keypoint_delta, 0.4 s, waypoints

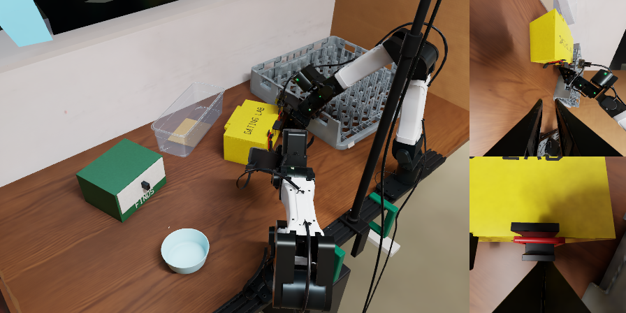R 174 827 1100, -54 82 18, 33 0 94, 0. L 126 725 816, -2 52 85, 19 -84 52, 17. Camera 881, 0 66 75, 100 0 0

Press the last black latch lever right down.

R514485490497498506498498505 L500500500505473517494527483
